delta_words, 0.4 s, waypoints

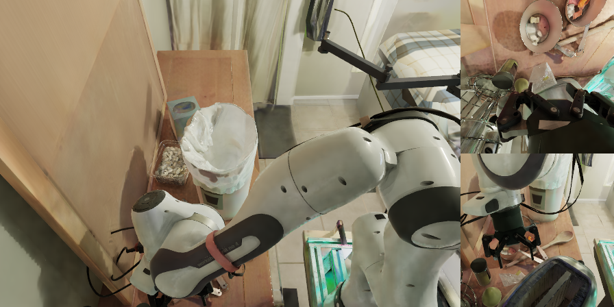R -107 851 259, 14 95 -28, 97 -7 25, 85. Camera 941, 0 74 67, 100 0 0

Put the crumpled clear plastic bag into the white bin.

R left 3 down 24 away 11 tipnear 6 cw 14 tipleft 3 close 1
